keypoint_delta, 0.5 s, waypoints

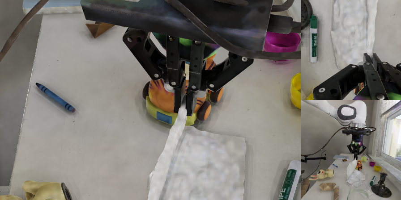R 38 346 372, 1 100 -3, -95 2 30, 9. Camera 470, 0 68 73, 100 0 0

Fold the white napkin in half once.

R539512493491501508507500502
